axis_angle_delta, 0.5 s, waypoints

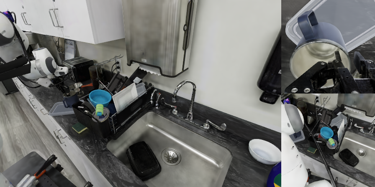R 531 442 101, 18 1 -98, 1 100 1, 30. Camera 77 -478 605, 73 46 -51, 51 -86 -4

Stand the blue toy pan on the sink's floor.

position: -0.9 -1.9 6.0; rotation: 0.45 0.18 0.87 1.1; gripper: 3.0
